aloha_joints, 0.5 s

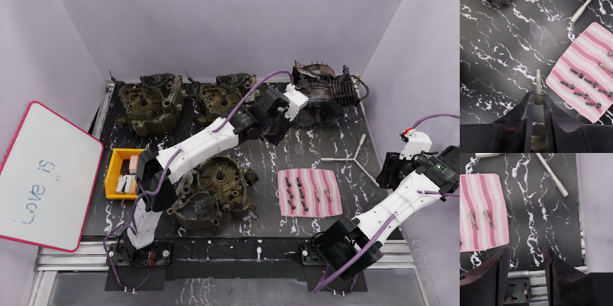R joints -55 59 63 -68 -31 -42, 170 -439 206, 63 -4 -77, -9 -100 -2, 37. L joints -55 118 118 -42 -3 -4, 315 -140 226, 47 -59 -66, -76 -64 3, 9. Camera -183 18 949, 51 0 -86, 0 -100 0
[-0.965, 2.059, 2.065, -0.734, -0.049, -0.065, 0.11, -0.962, 1.030, 1.102, -1.185, -0.539, -0.730, 0.43]

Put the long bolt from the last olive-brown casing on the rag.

[-1.042, 2.174, 2.025, -0.476, -0.001, -0.007, 0.00, -0.961, 1.051, 1.103, -1.149, -0.571, -0.732, 0.43]
